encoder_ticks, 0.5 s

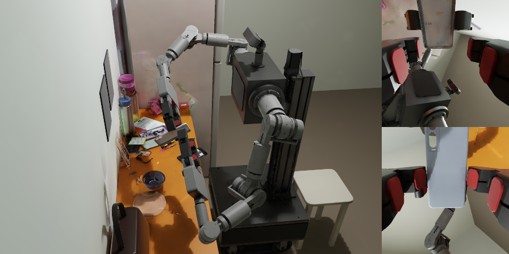R joints 8 89 141 56 19 45 11, 428 215 315, -9 89 -45, -35 -45 -82, 62. L joints -105 -72 65 -62 -125 115 -28, 380 266 323, 9 -89 44, 30 45 84, 106. Camera 493 1561 1273, -8 -82 -56, -99 10 0
2141,3061,3651,2684,2263,2563,2177,62,854,1225,2787,1340,631,3354,1731,106

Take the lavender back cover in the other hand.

2196,3035,3622,2759,2246,2532,2199,51,835,1240,2792,1391,635,3378,1758,106
